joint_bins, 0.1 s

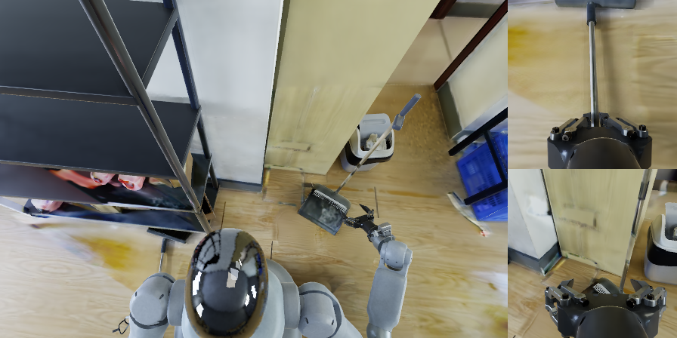R joints -91 49 72 106 23 -35 -50, 419 -463 403, 76 30 -58, 37 -93 1, 97. L joints 119 -81 -48 -80 -9 -9 10, -18 434 19, 52 16 -84, 7 -99 -14, 13. Camera 6 -34 1565, 44 1 -90, 7 -100 2

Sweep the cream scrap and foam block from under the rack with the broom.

128 128 128 128 128 128 128 255 123 135 134 124 122 137 121 0
